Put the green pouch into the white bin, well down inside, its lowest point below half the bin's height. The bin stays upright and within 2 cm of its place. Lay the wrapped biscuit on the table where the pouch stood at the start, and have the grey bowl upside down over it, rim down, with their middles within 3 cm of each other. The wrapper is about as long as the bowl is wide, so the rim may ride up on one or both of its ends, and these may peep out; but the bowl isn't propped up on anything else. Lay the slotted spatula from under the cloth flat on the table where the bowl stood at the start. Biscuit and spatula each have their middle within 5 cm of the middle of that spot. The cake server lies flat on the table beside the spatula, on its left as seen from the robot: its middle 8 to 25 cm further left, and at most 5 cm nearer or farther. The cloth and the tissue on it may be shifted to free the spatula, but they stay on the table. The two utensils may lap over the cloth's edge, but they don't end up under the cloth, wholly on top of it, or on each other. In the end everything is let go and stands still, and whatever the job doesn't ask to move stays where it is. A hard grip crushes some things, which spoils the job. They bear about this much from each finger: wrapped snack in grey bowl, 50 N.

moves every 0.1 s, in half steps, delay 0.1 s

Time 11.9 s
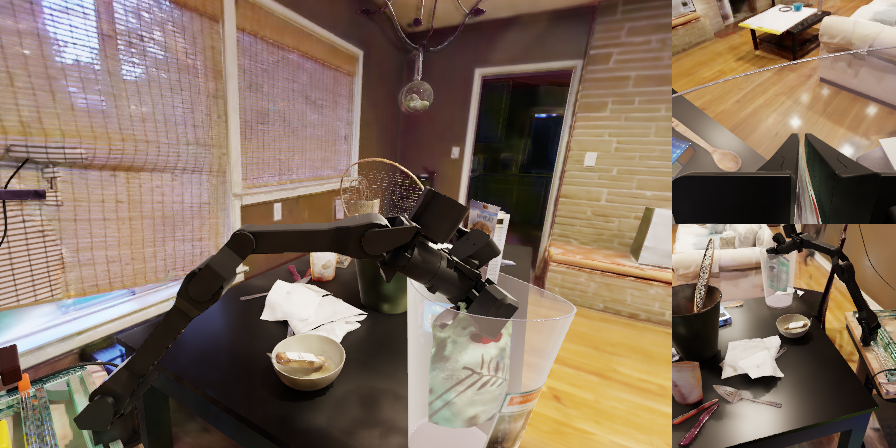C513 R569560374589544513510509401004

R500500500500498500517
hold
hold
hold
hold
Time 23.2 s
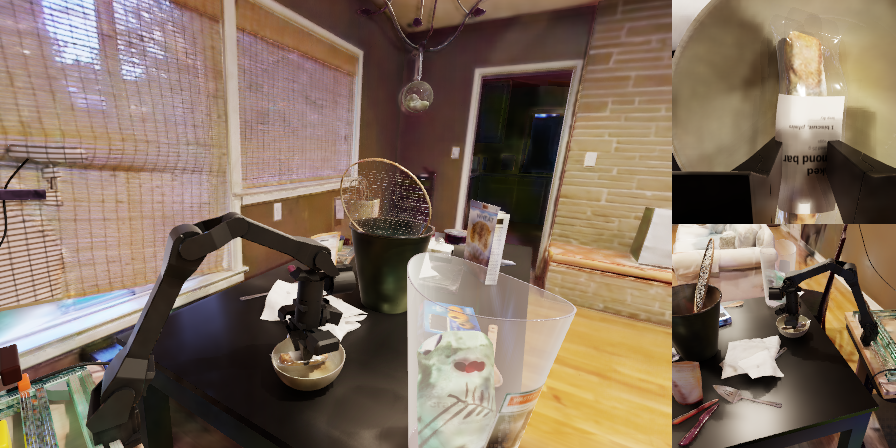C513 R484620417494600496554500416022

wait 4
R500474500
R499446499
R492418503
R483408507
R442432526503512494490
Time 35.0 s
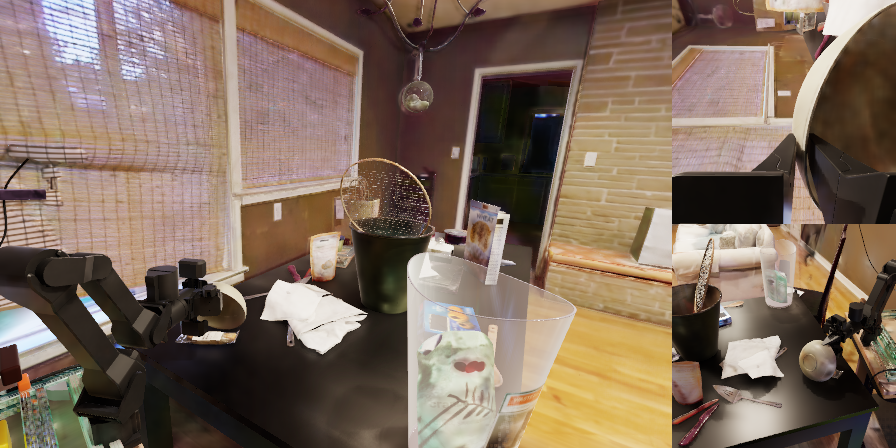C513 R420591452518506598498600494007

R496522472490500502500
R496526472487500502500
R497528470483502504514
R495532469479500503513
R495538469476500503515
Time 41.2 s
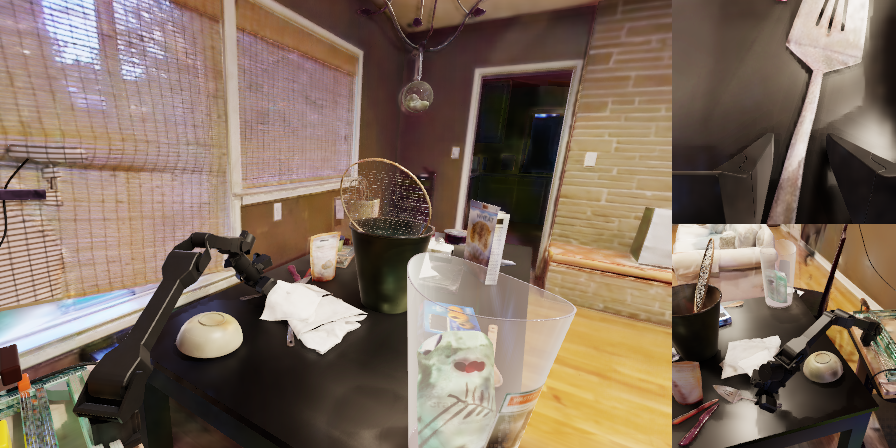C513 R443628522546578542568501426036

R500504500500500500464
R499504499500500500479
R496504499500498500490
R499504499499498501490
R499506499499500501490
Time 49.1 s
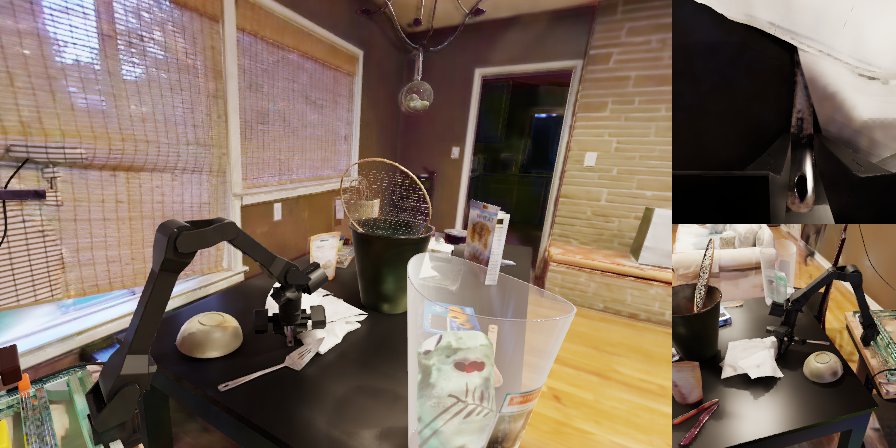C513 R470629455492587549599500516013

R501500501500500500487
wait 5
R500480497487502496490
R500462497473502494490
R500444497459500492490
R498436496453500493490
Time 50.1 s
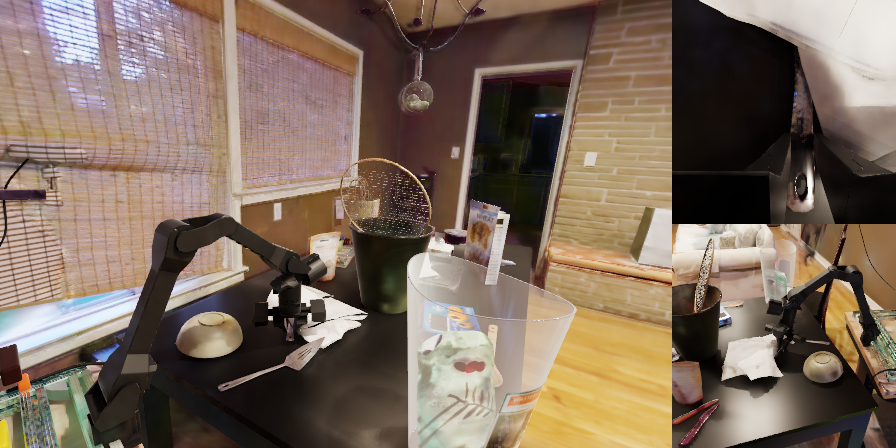C513 R470624455494593537599500516013

R497438495451500491490
R494442495451502491490
R478440491454502491490
R463434488457500491490
R439454481473500494490
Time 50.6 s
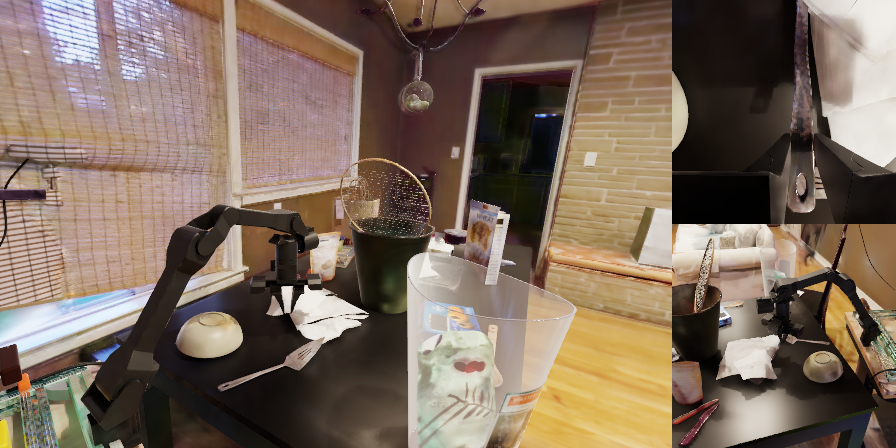C513 R467609454501600497599499516013

R419478473486500498490
R426492477
R444492482496500499490
R471494490
R490498496
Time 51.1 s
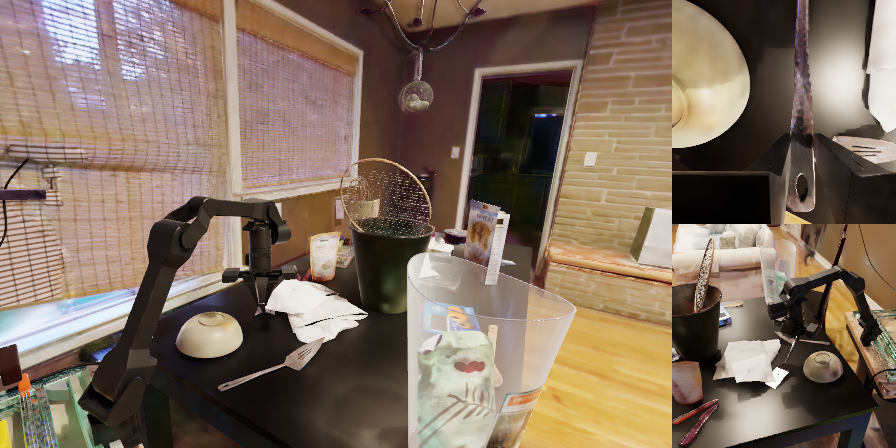C513 R451604449503599486599499516013

hold
hold
hold
hold
R504492477504500501490
R509486454506500503490
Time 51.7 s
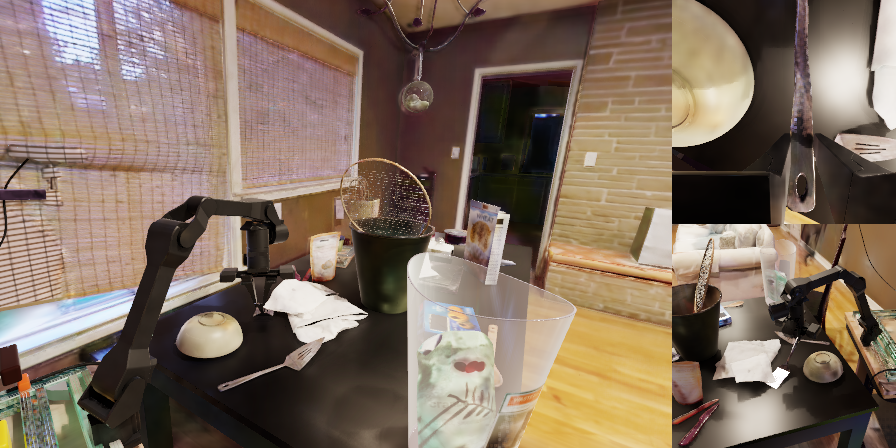C513 R451603448503599486599499516013

R513482434509502502490
R514480427510502504490
R512482438518522500490
R513486453525542499490
R513490461531554498490
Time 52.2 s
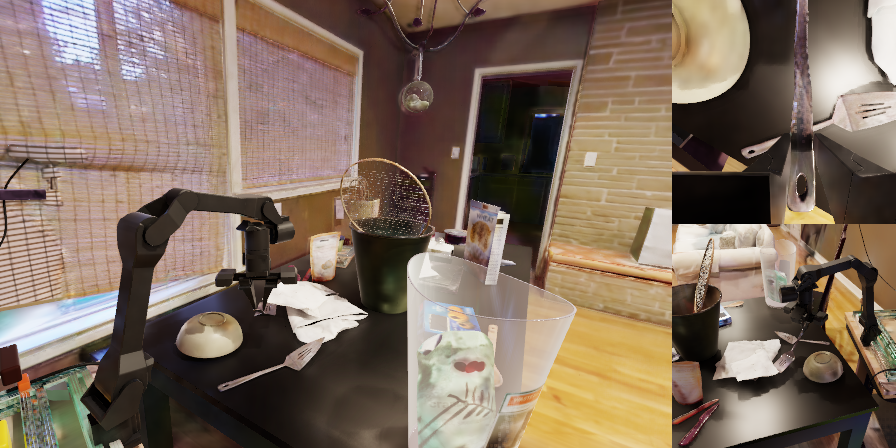C513 R454598433502600497600498507013

R516492458533556500490
R518500449531558495490
R521506444529560494490
R527520431526564489490
R532528422526566483490
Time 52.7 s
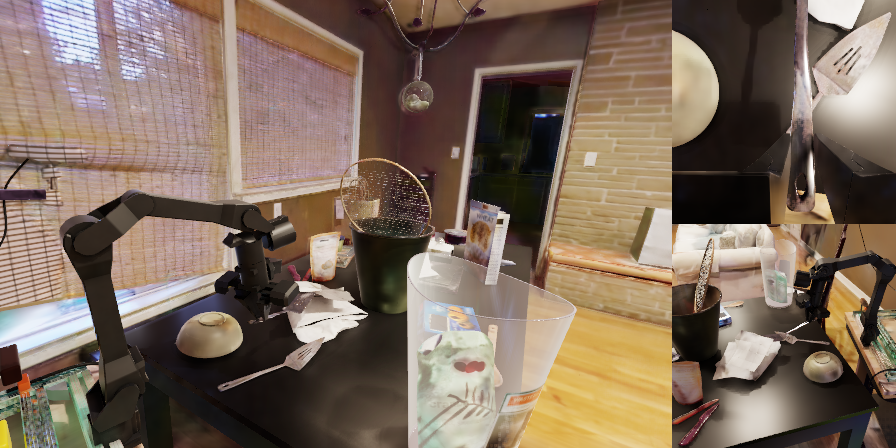C513 R459598421512597521590499456013

R532538419526568480490
R532544419524568482490
R525550433519554485490
R521554446512538489490
R514568464507518495490
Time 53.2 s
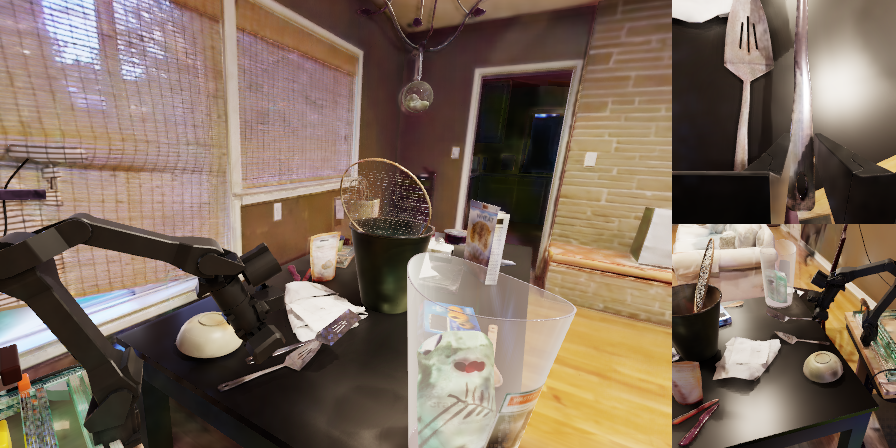C513 R467608403539589525555500416013

R510580474503506500490
R505574486
R505562491
R503542497
R500526497
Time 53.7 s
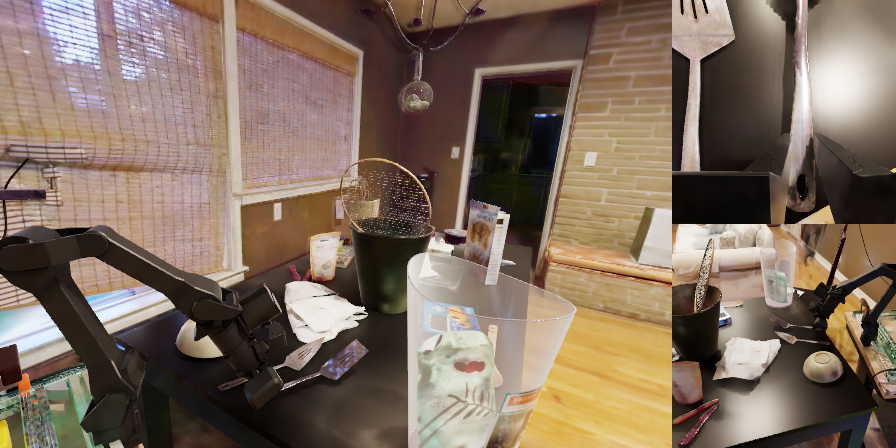C513 R469624398541588525550501413013

R500516500
R500516500
R500510500500500500521
R499504499500500500521
R497502500500500500520
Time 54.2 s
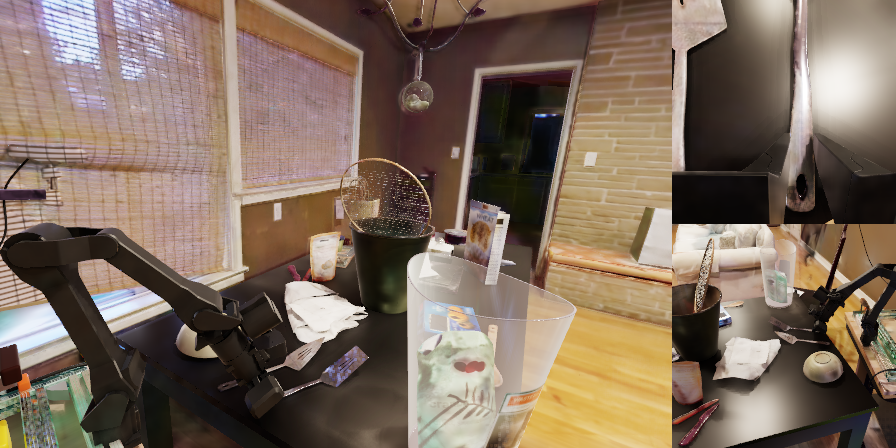C513 R469628398542587525550501414024

hold
hold
hold
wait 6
R500478500
R500456500
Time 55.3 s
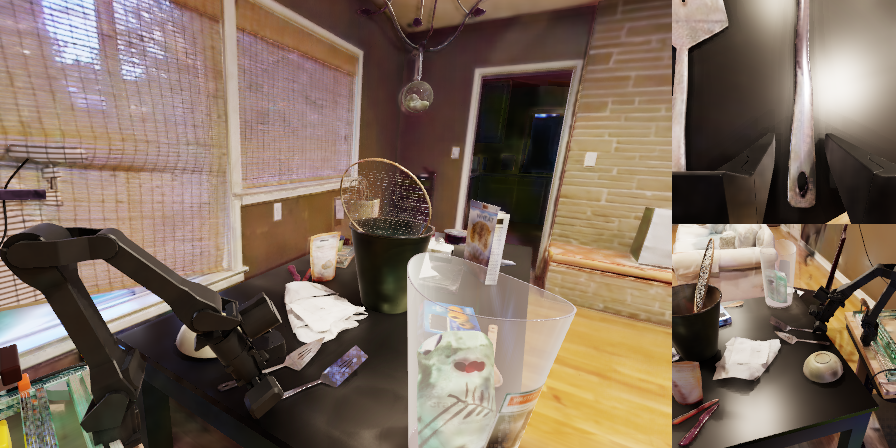C513 R469627398542587525550501414034

R491428495500500500520
R484412488500500500520
R479406487500500500528
R477408487500500500515
R481428491500498500518
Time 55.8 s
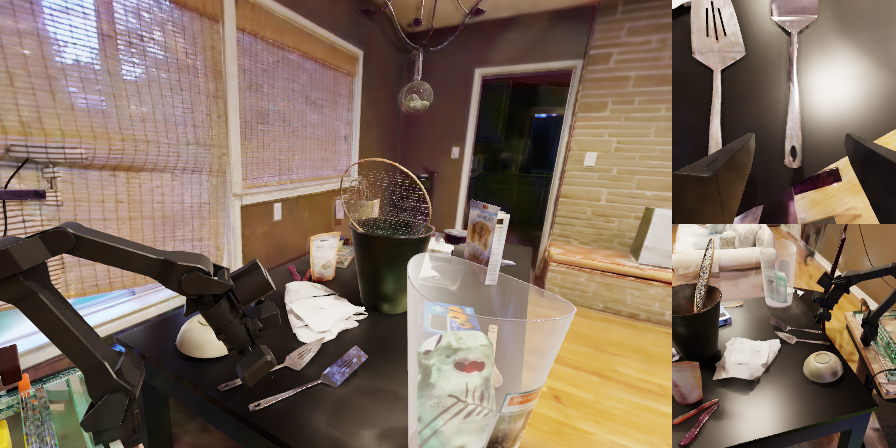C513 R466608396542587525550501413068

R487448494500498500506
R493474496500500500505
R499492499
hold
hold
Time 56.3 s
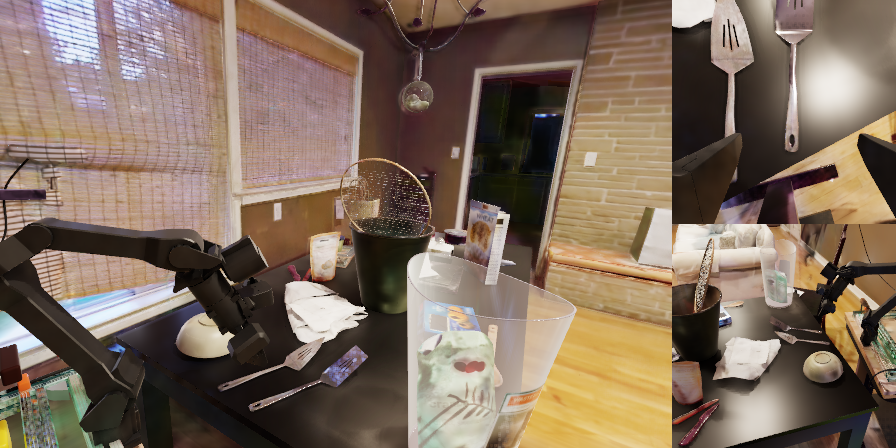C513 R464599395542587525550500414079

hold
hold
hold
hold
hold
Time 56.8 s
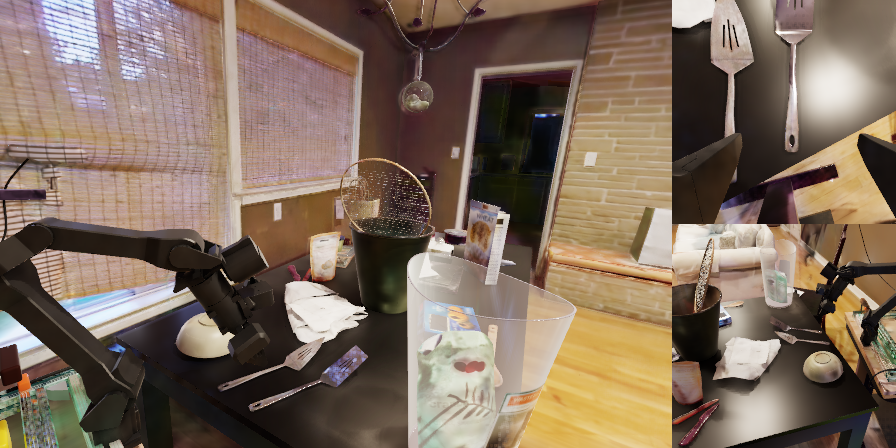C513 R464599395542587525550500414079

hold
hold
hold
hold
hold
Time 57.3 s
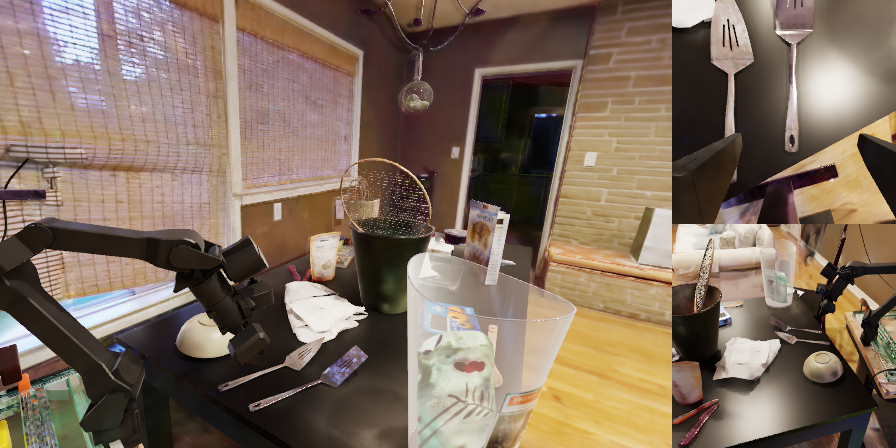C513 R464599395542587525550500414079

done
